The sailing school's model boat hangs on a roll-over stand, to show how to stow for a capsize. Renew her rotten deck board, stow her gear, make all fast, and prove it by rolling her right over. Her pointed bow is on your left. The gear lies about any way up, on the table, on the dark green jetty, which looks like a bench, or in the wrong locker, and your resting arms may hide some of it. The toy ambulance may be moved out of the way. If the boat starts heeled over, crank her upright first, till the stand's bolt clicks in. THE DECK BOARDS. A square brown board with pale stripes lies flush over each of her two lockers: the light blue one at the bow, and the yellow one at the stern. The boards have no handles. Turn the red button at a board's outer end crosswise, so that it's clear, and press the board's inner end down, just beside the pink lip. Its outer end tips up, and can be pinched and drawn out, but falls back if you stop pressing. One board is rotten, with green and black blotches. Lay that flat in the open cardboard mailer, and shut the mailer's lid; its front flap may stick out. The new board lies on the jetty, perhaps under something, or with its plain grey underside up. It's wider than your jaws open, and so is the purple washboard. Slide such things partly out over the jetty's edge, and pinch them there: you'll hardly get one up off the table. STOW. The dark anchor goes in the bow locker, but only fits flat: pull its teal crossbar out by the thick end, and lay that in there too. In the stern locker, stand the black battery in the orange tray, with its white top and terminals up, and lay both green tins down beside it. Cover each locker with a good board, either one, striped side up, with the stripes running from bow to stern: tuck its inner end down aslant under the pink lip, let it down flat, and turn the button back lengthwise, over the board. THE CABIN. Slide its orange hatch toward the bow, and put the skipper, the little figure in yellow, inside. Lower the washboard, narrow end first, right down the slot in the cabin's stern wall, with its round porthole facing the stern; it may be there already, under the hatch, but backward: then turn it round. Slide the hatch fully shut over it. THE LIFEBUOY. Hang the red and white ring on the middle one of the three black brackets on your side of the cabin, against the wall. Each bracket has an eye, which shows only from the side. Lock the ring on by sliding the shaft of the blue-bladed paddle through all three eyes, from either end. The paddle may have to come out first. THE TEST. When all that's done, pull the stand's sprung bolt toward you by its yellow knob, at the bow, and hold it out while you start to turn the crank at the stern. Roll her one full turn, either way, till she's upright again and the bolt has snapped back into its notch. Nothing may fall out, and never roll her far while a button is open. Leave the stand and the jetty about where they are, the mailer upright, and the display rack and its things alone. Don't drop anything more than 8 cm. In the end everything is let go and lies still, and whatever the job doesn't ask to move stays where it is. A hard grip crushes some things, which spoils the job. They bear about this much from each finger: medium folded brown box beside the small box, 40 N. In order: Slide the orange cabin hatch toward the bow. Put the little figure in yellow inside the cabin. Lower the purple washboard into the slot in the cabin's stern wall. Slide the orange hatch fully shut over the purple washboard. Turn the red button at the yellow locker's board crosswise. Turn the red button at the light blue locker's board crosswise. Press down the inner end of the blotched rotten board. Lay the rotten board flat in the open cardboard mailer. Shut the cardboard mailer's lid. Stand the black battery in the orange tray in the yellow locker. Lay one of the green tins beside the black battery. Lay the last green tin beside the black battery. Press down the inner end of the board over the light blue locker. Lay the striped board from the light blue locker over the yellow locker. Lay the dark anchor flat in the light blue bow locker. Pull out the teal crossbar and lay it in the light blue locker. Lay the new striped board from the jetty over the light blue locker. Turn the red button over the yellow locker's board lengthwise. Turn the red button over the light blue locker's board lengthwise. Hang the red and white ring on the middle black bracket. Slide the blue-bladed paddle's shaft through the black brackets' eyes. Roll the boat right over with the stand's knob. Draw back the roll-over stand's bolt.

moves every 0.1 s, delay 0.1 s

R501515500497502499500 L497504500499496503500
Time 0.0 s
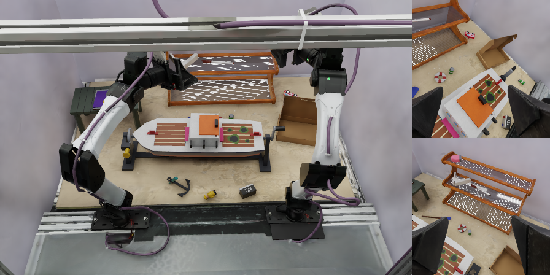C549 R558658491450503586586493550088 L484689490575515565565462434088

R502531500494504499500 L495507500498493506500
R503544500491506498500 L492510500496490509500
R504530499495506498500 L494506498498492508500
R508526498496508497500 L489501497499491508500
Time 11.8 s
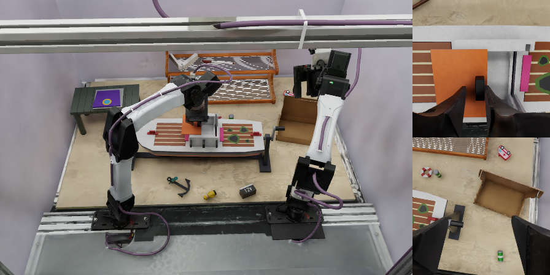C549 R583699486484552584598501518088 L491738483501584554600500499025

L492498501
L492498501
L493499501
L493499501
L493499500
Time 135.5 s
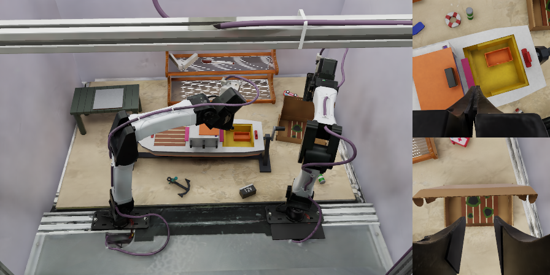C549 R603732513515566574598502479040 L517730476522562576596500472000

R503507527483500503500
R501512514485501502500
R502521514487501502500
R502531514488501501500
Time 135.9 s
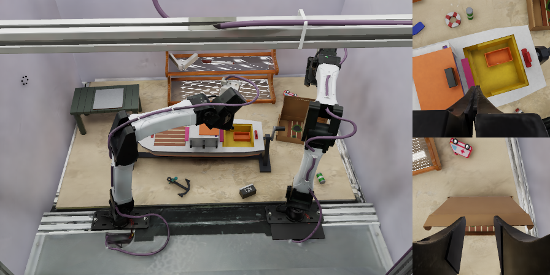C549 R604730525512573567598502480040 L517730476522562576596500472000

R503535521489501501500
R503532520491501501500
R501532514492501501500
R501526508494501500500
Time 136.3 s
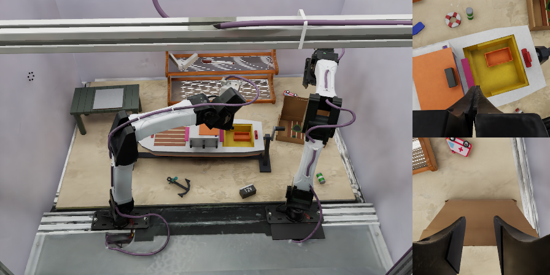C549 R605738531510578561598502481040 L517730476522562576596500472000

R501522507496501500500
R501521508497502499500
R501520509
R501519508
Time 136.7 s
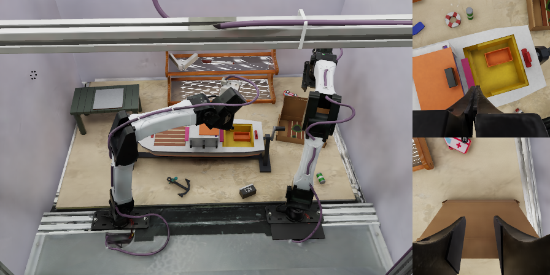C549 R605743533510581558598502481040 L517730476522562576596500472000

R501518507
R501520506497501500500
R501523504496501500500
R500525504496501500500
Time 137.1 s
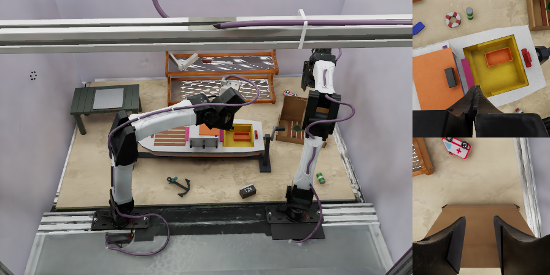C549 R606744535510580560598502481040 L517730476522562576596500472000

R500520503497501500500
R500515502
R499514500497502500500
R499515499496502500500
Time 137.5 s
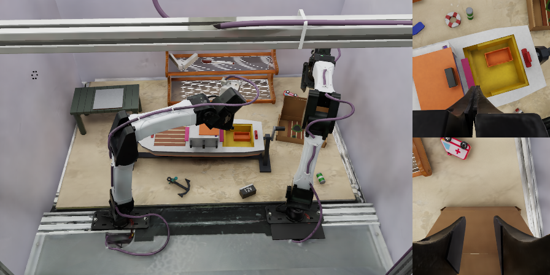C549 R606747536510580559598502481040 L517730476522562576596500472000

R499515498496501500500
R499515498496501500500
R499513498497501500500
R500510498
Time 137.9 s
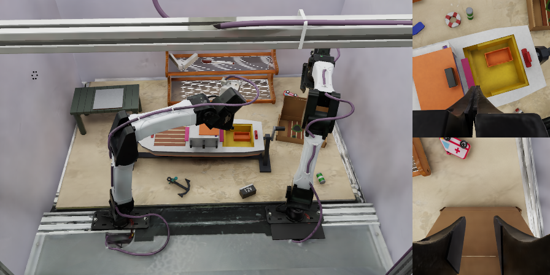C549 R606748536510581558598501481040 L517730476522562576596500472000

R500507498
R500503499
hold
hold
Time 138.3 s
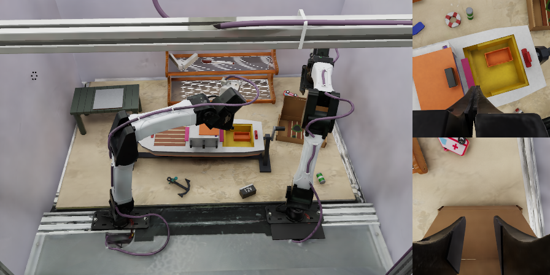C549 R606750536511582556598501480040 L517730476522562576596500472000

hold
R498501488499501500500
R495502476
R493504466498501501500
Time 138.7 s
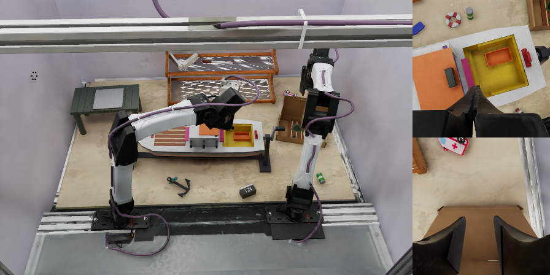C549 R606751536511582556598501480040 L517730476522562576596500472000

R492492463501500500500
R494483469505500499500
R494486471505500499500
R495497472503500499500
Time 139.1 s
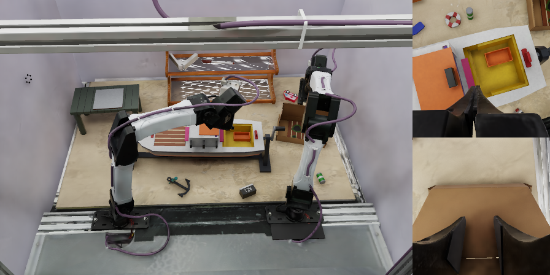C549 R603759523510586550598501479040 L517730476522562576596500472000

R495506473
R496512474501500500500
R496513476
R497512481502500500500
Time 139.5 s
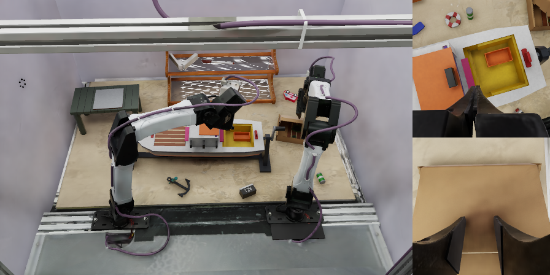C549 R600765513509588547598501479040 L517730476522562576596500472000

R497512485
R500503493503500499500
R500500497504499499500
R501498500504500499500
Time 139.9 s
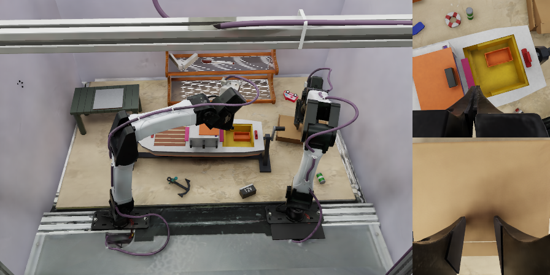C549 R599773507509589545598501479040 L517730476522562576596500472000

R501501499504500499500
R501504497
R501499499
R502499500502500500500
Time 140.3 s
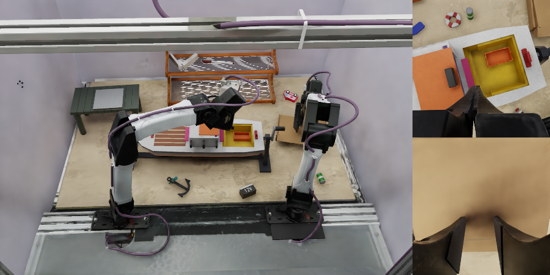C549 R599776506509589545598501479040 L517730476522562576596500472000

R502498501
R502501501
hold
R500503499
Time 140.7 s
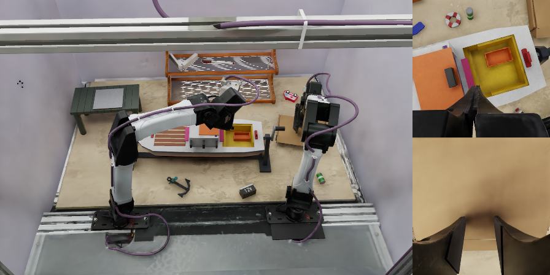C549 R599777506509588546598501479040 L517730476522562576596500472000

R500504499
R500506499
R501507499499499500500
R501505500
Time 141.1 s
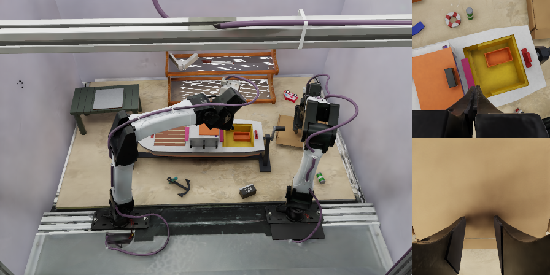C549 R599779506509588547598501479040 L517730476522562576596500472000

R501504499
R501504499
R501504499
R501504499
R501504499
R501504499
R501504499
R500488499
R500474499
R499459499
R500461500
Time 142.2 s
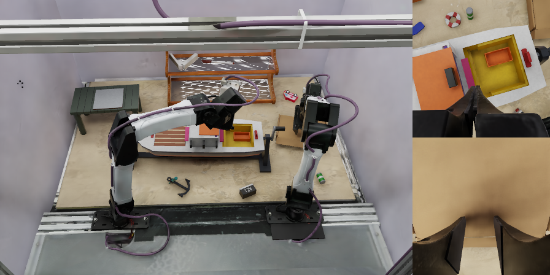C549 R599779506509588546598501479040 L517730476522562576596500472000

R499452499502498500540 L487498498
R497447494502496500540 L473496495
R496437493503495500535 L461494492
R496442497505495500508 L468489495
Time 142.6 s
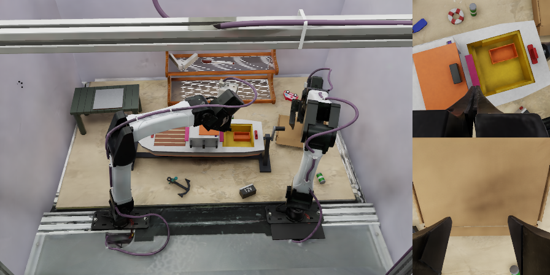C549 R599770506508590544598501479080 L513731475521563575596501472000

R493443491505494500505 L470486495
R489447484503492501500 L470491494
R486442481502491501500 L463499492
R488448486503492500500 L472499494
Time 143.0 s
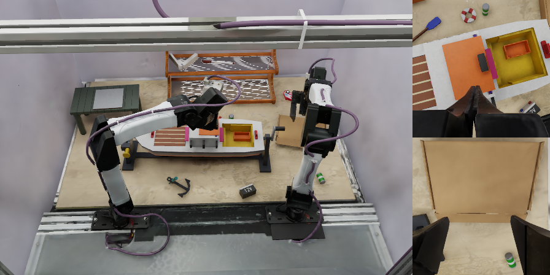C549 R598760506508588546598501482086 L503727474521561576596499474000

R483449481504492500500 L471496494
R479455473504491500500 L469496493498502501500
R473453468504490501500 L461501491497502503500
R478458475504491501500 L470500493498502502500
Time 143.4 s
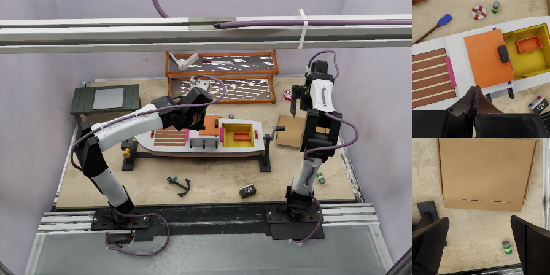C549 R596750502506588548599501486086 L493725472522560577597498474000

R475464472505491501500 L469500491498503502500
R472471469504491501500 L468503490497503503500
R466474462504490501500 L461505490496503504500
R472480466503491501500 L470504491497503504500
